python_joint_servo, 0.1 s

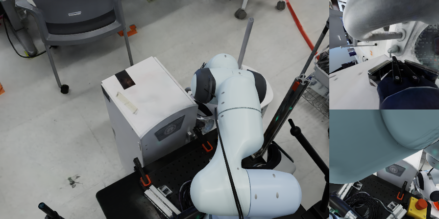R joints -29 79 6 -83 110 146 112, 614 -180 -323, 66 31 -68, -64 -25 -73, 0. Camera -154 296 1068, 48 -26 -84, -47 -88 0
arm.servo_j([-0.511, 1.379, 0.096, -1.453, 1.927, 2.557, 1.958])
arm.gripper.move(0.000)

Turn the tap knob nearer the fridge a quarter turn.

arm.servo_j([-0.516, 1.406, 0.099, -1.424, 1.925, 2.542, 1.971])
